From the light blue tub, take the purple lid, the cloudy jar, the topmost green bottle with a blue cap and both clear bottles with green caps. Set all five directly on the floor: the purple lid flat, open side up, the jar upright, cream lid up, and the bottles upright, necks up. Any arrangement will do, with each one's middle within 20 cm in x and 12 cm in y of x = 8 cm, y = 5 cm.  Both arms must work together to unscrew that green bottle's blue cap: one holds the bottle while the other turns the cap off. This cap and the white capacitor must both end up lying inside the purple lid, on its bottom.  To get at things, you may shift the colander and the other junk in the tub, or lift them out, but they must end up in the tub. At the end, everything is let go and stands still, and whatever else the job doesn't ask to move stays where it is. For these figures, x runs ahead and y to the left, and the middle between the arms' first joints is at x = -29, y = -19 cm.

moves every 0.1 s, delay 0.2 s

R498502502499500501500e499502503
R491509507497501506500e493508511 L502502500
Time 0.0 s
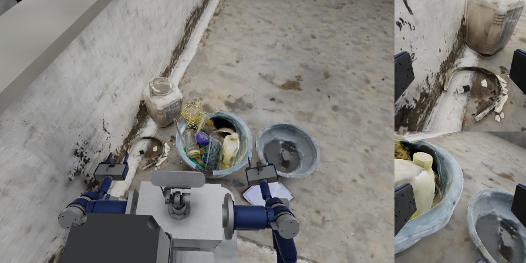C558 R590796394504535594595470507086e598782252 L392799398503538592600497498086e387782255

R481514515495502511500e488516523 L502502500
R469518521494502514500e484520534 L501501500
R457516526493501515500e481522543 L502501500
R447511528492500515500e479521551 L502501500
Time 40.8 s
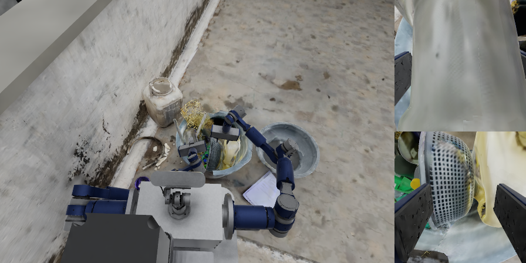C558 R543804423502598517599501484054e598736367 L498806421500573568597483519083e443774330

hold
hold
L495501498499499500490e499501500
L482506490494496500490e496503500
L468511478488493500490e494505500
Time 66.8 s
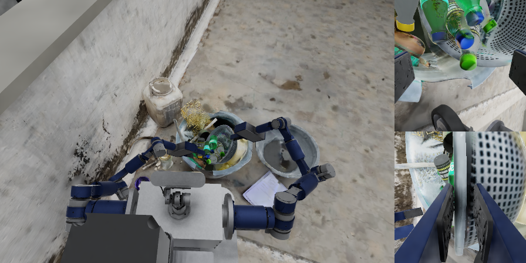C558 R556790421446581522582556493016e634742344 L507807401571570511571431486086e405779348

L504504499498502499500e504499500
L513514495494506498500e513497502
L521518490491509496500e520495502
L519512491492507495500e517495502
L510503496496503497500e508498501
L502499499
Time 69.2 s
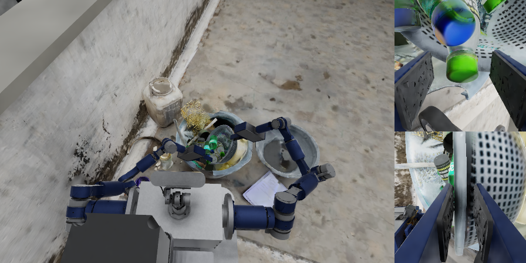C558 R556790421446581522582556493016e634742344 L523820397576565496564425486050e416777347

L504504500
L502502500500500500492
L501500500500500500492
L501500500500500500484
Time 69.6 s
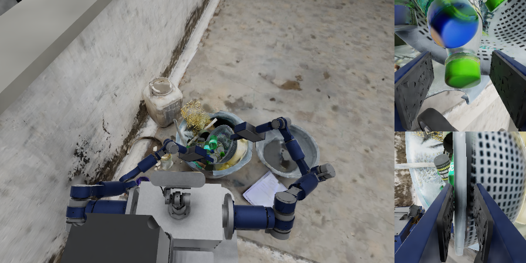C558 R556790421446581522582556493016e634742344 L524821396576565496564424486044e417777347

L500500500500500500484
L500500500500500500484
L500500500500500500484
L500500500500500500484
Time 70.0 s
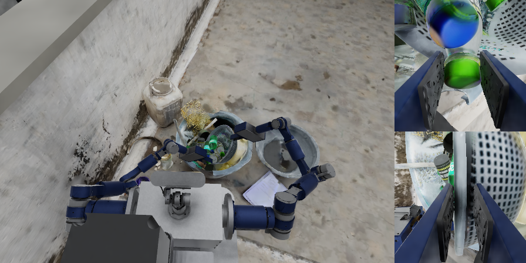C558 R556790421446581522582556493016e634742344 L524821396576565496564424486028e417777347

L500500500500500500492
L500500500500500500492
L500500500500500500492
hold
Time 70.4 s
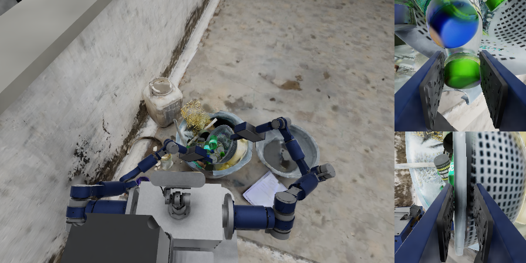C558 R556790421446581522582556493016e634742344 L524821396576565496564424486028e417777347

hold
hold
L495491496
L489482491
L488478490
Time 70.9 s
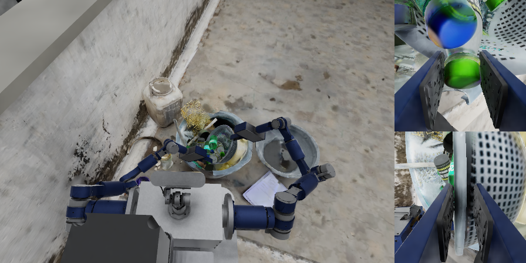C558 R556790421446581522582556493016e634742344 L523818395576565496564424485028e415778347

L487479490
L487478491
L487478492
L486472495
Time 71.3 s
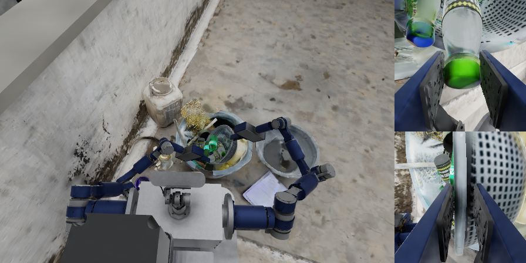C558 R556790421446581522582556493016e634742344 L518808392576565496564424485028e411779346

L485468498
L485466500
L484466501
L491480501
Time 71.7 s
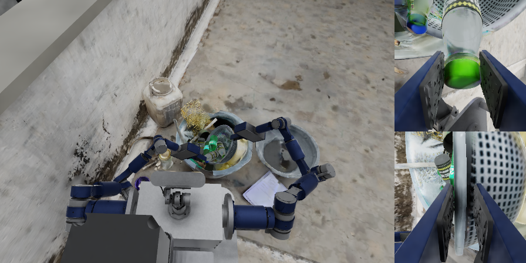C558 R556790421446581522582556493016e634742344 L512797390576565496564425485028e409779348

L497494501
hold
hold
hold
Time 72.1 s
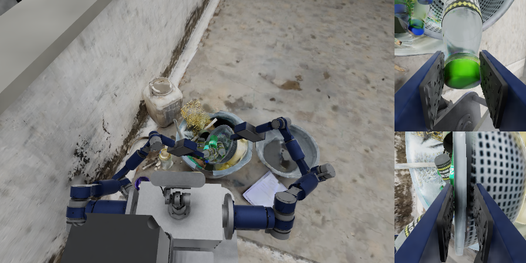C558 R556790421446581522582556493016e634742344 L510792391576565497564424485028e407778349

hold
L497501499498499499490e498502498
L488501496492495498490e494507493
L475502492484490497490e488512486
L464504487478486496490e482517478
L454505483473484496490e478519472
L447506479471482497490e476519468
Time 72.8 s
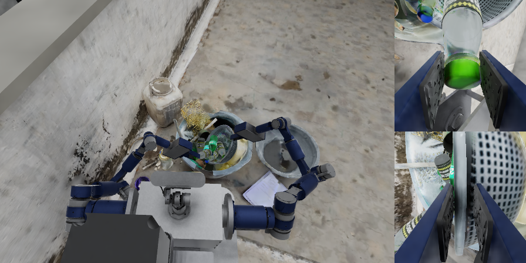C558 R556790421446581522582556493016e634742344 L500792388579561494561422510028e402782344

L444506476472482498490e474518464
L442506472473482499490e474516462
L444505471475483500490e475513462
L450505470478486501490e478509465
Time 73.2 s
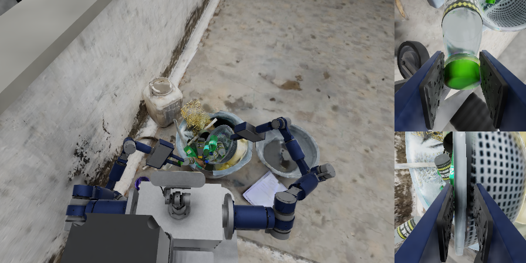C558 R556790421446581522582556493016e634742344 L473795378583555491548438562028e391789329

L459504472483489502490e482506470
L470503478488492502490e486504477
L482502486493495502490e492502486
L493502494497498501490e497501494
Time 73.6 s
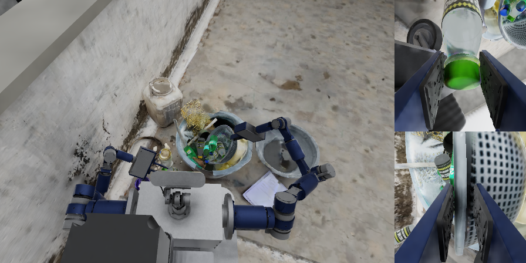C558 R556790421446581522582556493016e634742344 L458796369583556491540455580028e384792320

hold
hold
hold
hold
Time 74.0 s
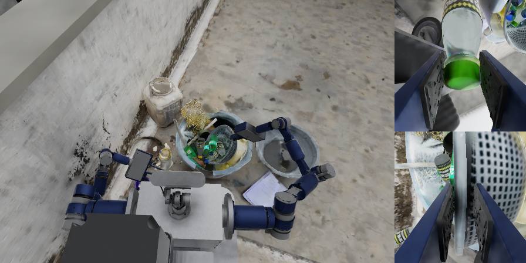C558 R556790421446581522582556493016e634742344 L457796367582556491539457582028e383792317

L500505507498496501490e500500499
L498519523491487502490e502501497
L493539541484475504490e503502494
L485558553480466507490e504502491
L474574555478462509490e505503491
L465583549479462511490e505502490
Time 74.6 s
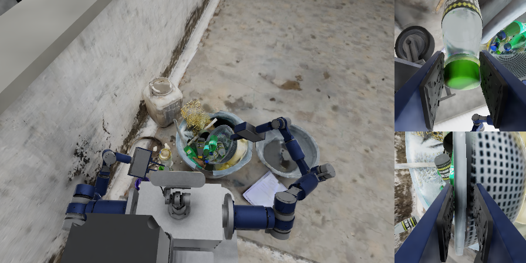C558 R556790421446581522582556493016e634742344 L452816386577563510503482598028e384793314

L459584537483465512490e505502490
L458575525487470511490e505502489
L466559513491477509490e504502491
L479535506495487505490e502501495
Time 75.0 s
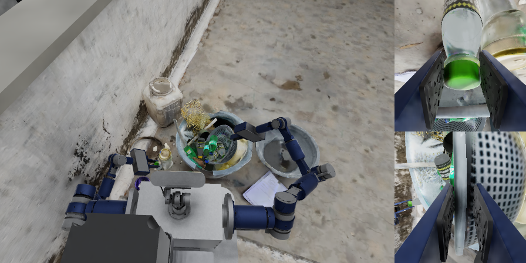C558 R556790421446581522582556493016e634742344 L436848401556578527456501590028e385794311

L492513502498496502490e501500498
L499502501
hold
hold
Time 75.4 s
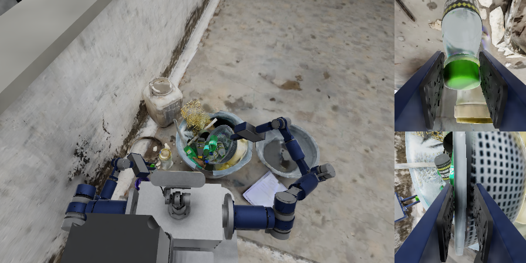C558 R556790421446581522582556493016e634742344 L433855402552581528450502587028e386794309

hold
L501508499501500501490
L501516499
L501514498
L500508499
L500503500
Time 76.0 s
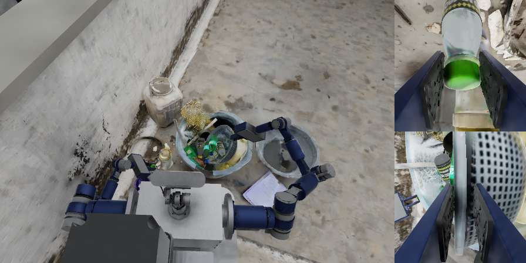C558 R556790421446581522582556493016e634742344 L433859402551581529449501586028e386794309

hold
L500500500500500500518
L500501500500500500518
L500500500500500500508
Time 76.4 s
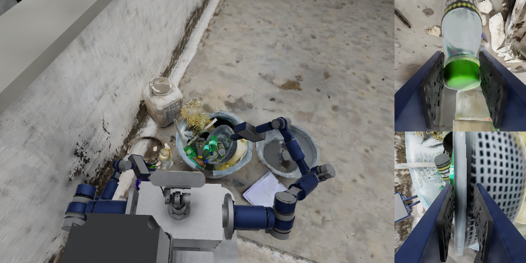C558 R556790421446581522582556493016e634742344 L433860402551581529449501586041e387794308

hold
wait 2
L492481496
L484463490
L489475494
